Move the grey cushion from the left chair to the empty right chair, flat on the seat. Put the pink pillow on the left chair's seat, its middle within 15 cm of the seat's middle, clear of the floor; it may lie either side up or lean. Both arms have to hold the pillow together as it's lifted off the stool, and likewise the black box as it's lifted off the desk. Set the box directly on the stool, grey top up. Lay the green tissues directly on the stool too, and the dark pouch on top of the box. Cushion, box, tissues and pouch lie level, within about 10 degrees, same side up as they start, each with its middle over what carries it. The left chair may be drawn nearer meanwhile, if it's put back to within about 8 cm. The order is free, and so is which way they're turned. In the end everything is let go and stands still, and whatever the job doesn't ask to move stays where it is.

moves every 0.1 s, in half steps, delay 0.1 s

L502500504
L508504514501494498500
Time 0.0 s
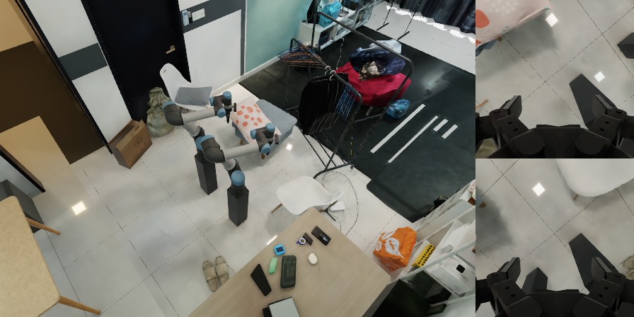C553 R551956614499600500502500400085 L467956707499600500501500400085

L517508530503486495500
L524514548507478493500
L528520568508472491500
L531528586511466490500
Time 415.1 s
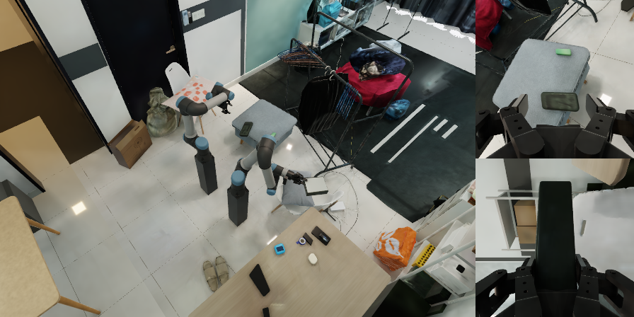C553 R630963542589500454500600500042 L474962748566572520479544412070

R618594776500450500490
R569566690500468500490
R549574711500466500490
R526592754500460500490
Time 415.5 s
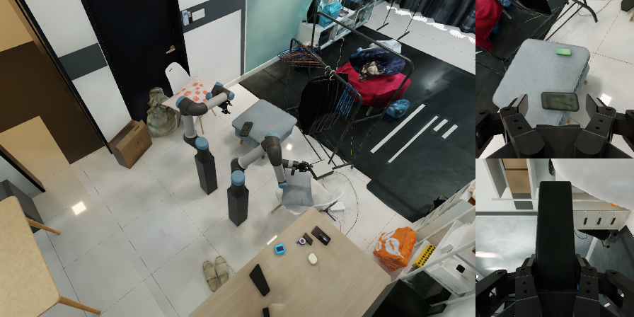C553 R649977583598500479500600500042 L474962748566572520479544412070

R521582729500464500490
R492590737499464502490
R459604770500460500490
R460594742500464500490
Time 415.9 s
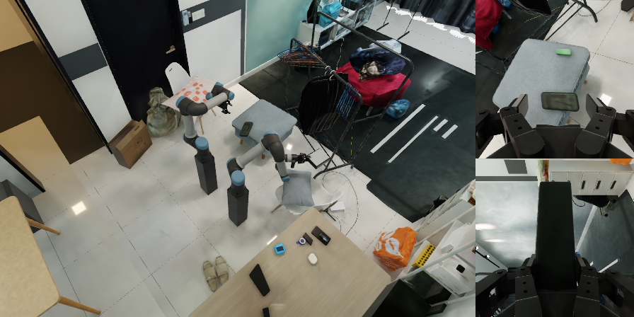C553 R651991626600500502500600500042 L474962748566572520479544412070

R426602740500464500490
R389614754500460500490
R398602729500464500490
R370604709499466502490
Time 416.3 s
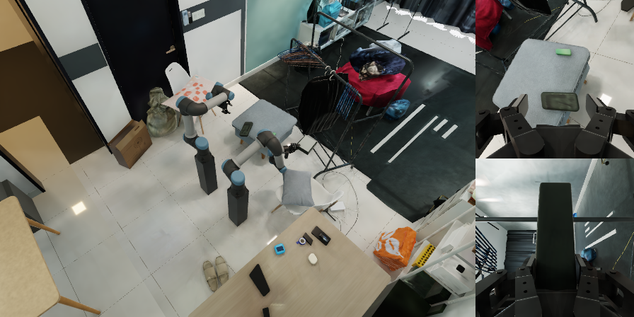C553 R636999674596500528500600500042 L474962748566572520479544412070

R335614712500464500490
R350602689500468500490
R336600661500468500490
R311606652500468500490
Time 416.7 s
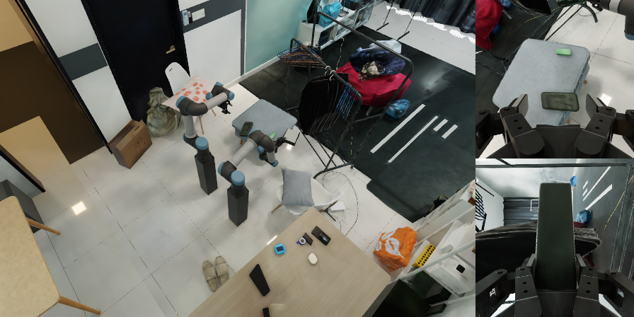C553 R610999708589500546500600500042 L474962748566572520479544412070

R330592634500470500490
R330588608500474500490
R321590595500472500490
R262614614500464500490
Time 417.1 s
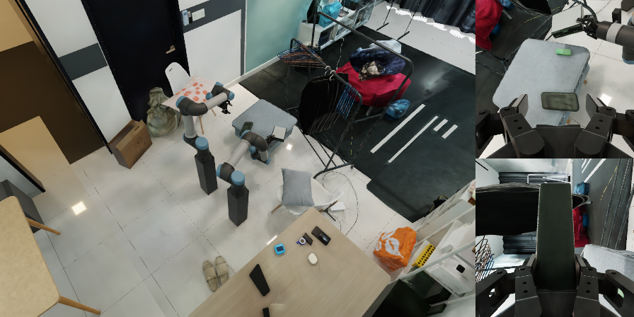C553 R574999734577500564500600500042 L474962748566572520479544412070

R292598579500470500490
R328580552499476502490
R373560533500484500490
R423538517500490500490
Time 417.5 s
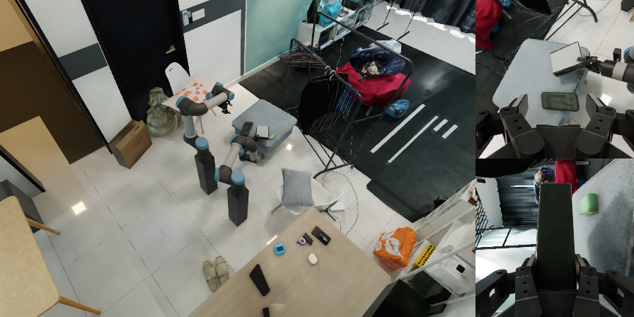C553 R544999745566500575500600500042 L474962748566572520479544412070

R465520506
R491510499
R499504497
R498504499
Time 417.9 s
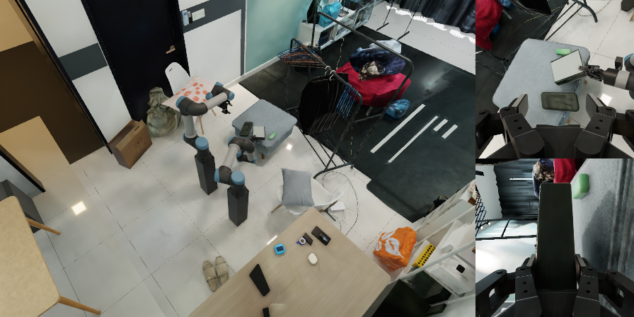C553 R537999747564500577500600500042 L474962748566572520479544412070

hold
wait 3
R502510501
R503520502
R505524503
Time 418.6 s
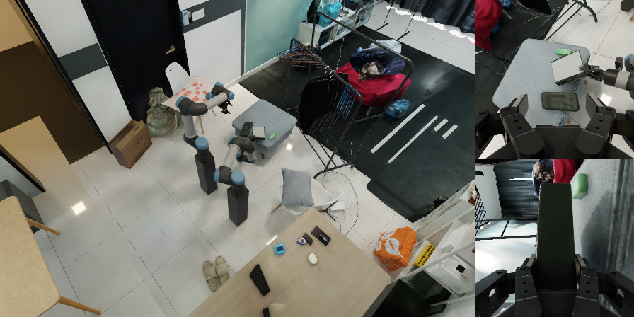C553 R537999747564500577500600500042 L474962748566572520479544412070

R505522503
R507520504
R508518503
R508516503
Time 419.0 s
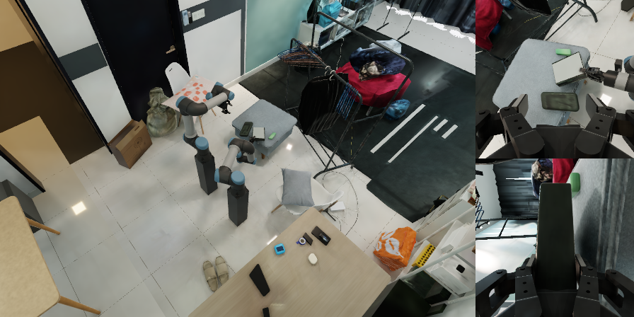C553 R537999748564500577500600500042 L474962748566572520479544412070

R506514502
R506514502
R506510502
R506508502
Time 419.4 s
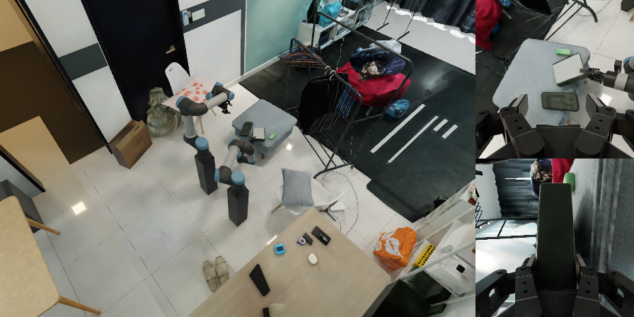C553 R538999748564500577500600500042 L474962748566572520479544412070

R504508500
R504510500
R504510500
R504508500
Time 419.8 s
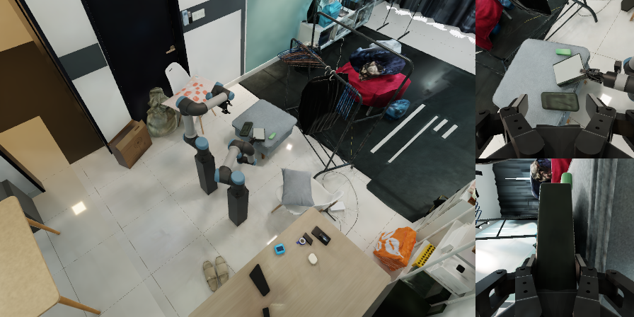C553 R538999748564500577500600500042 L474962748566572520479544412070

R504506500
R504506500
R504506500
R504506500
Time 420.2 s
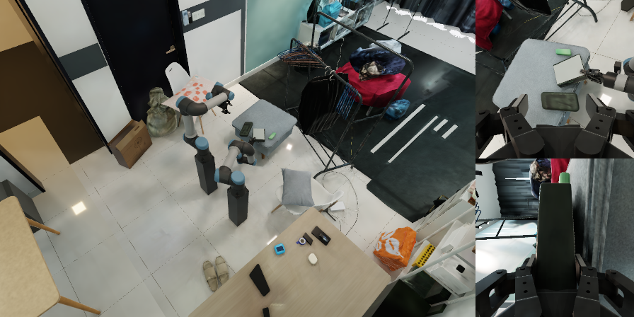C553 R538999748564500577500600500042 L474962748566572520479544412070

R504504500
R504504500
R504504500
R504506500
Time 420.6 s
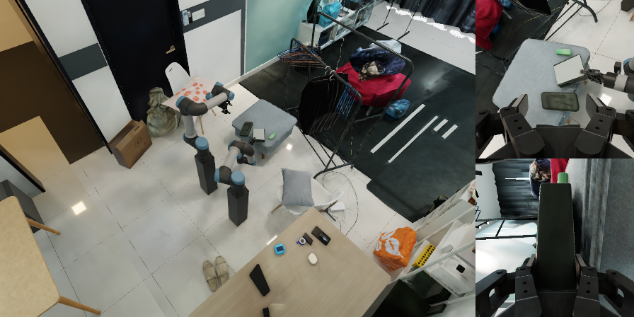C553 R538999748564500577500600500042 L474962748566572520479544412070

R504506500
R504506500
R504506500
R504508500
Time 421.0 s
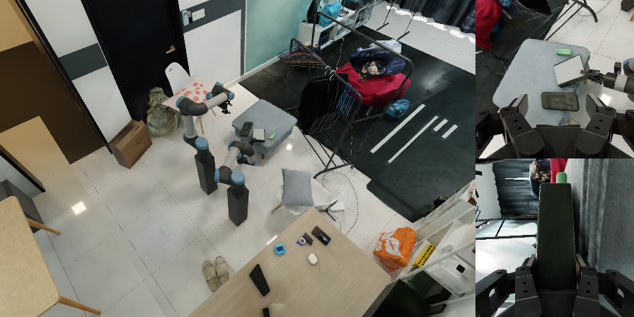C553 R538999748564499577500600501042 L474962748566572520479544412070

R504506500
R506504499
R506504499
R506504499
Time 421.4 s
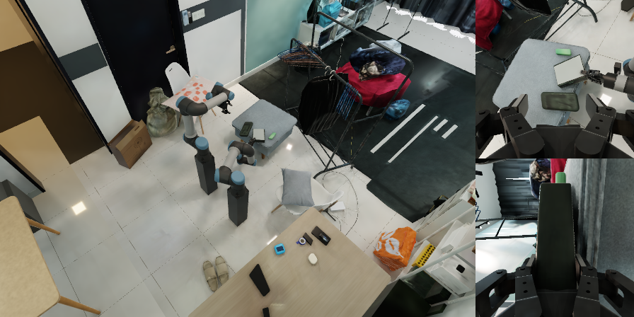C553 R538999748564499577500600501042 L474962748566572520479544412070

hold
hold
hold
R500502500499500502524
R500502500499500502524
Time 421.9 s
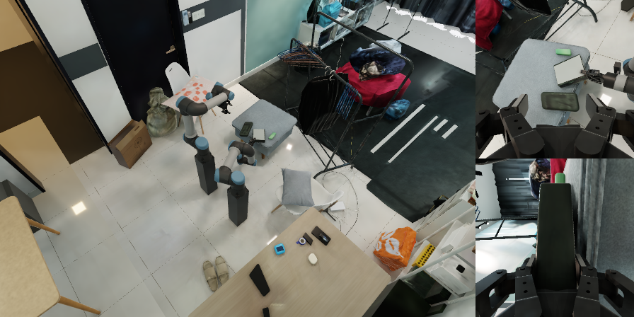C553 R538999748564499577500600500042 L474962748566572520479544412070

R500500500500500500524
R500498500500500500518
R500498500500500500506
hold
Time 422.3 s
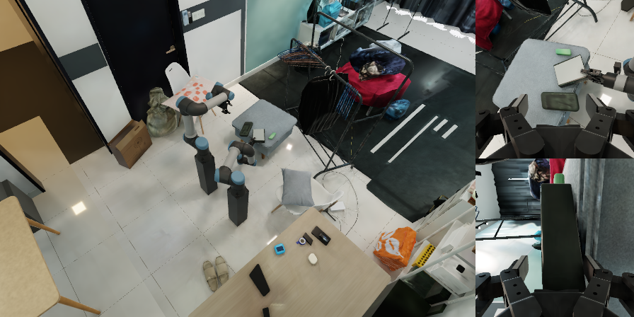C553 R538999748564500577500600500066 L474962748566572520479544412070

R499496502
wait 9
R484500485
R450502445
R421500407
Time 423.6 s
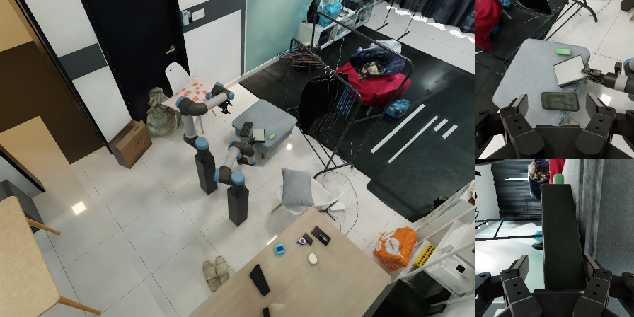C553 R536999745564500577500600500065 L474962748566572520479544412070

R426498411
R462496452
R490498486
hold
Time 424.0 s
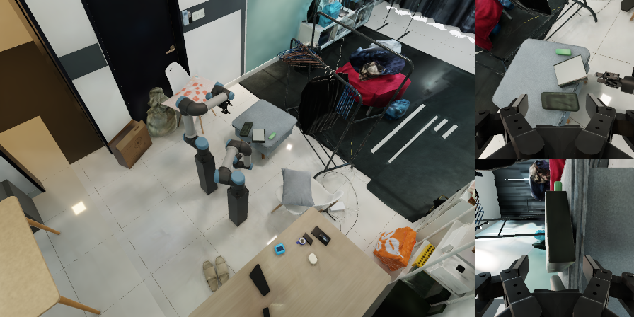C553 R526999734564500577500600500065 L474962748566572520479544412070

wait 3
R474506533500488500500
R411516602500464500500
R348524657500442500500
R349524637498446499500
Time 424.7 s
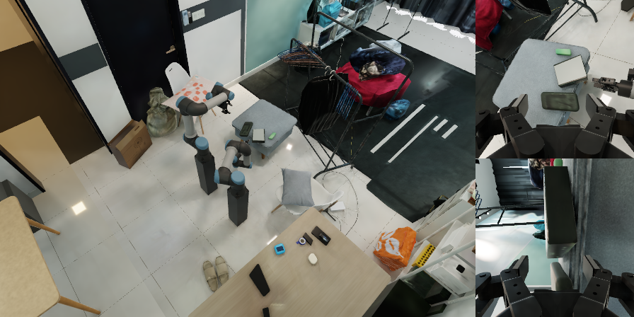C553 R518999745554500584500600501065 L474962748566572520479544412070

R412516567498470499500
R473512513498492499500
R498510496
R498510496
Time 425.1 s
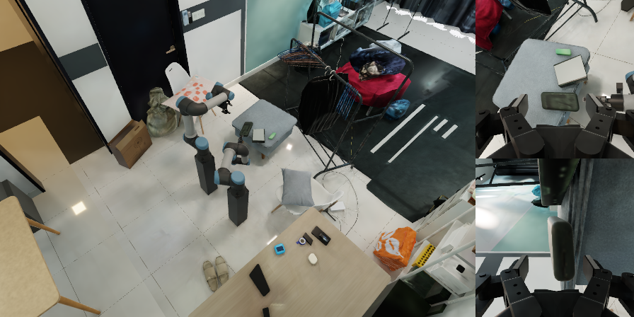C553 R503999758537499593500600501065 L474962748566572520479544412070

R498512496
R498512496
R499508497
R498504499
hold
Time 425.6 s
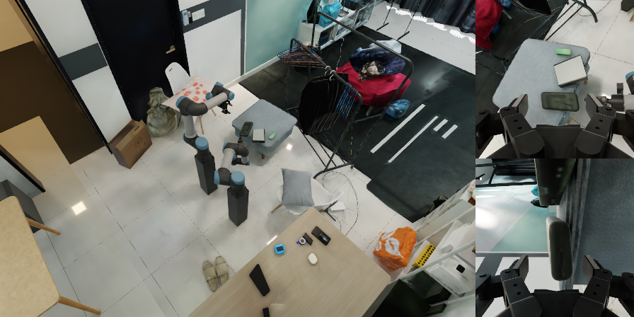C553 R503999757537500593500600500065 L474962748566572520479544412070

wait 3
R505502510
R510502521
R514502530
R514502530
R513502527
